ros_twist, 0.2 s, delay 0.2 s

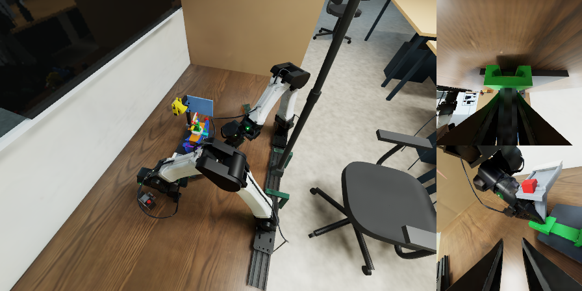R 288 139 124, 54 73 -42, 62 -68 -38, 29. L 393 150 52, 4 -71 -70, 100 6 0, 23. Camera 117 508 782, 19 -59 -79, -95 -31 0

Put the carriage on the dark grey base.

right_twist: {linear: {x: 0.000, y: 0.000, z: 0.000}, angular: {x: 0.00, y: 0.00, z: 0.00}}
right_gripper: {position: 0.029}
left_twist: {linear: {x: 0.002, y: -0.005, z: 0.000}, angular: {x: 0.00, y: 0.00, z: 0.00}}
left_gripper: {position: 0.019}
